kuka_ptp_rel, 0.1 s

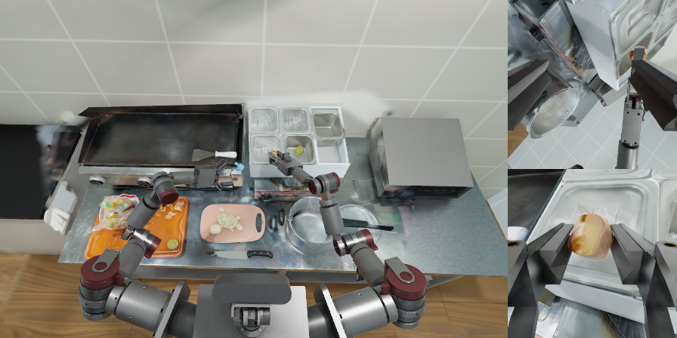R joints 151 -88 -91 -63 15 61 6, 689 -90 325, 78 39 -48, 34 -92 -20, 32. L joints 33 80 -63 -88 -47 74 -113, 549 96 348, 42 -71 -56, 64 -20 74, 69. Camera -109 -4 1399, 55 1 -83, 3 -100 1

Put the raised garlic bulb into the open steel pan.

R: PTP_REL {A1 2.01, A2 4.05, A3 1.37, A4 2.64, A5 -1.15, A6 0.43, A7 -4.12}
R: GRIP(21.5)
L: GRIP(70.1)
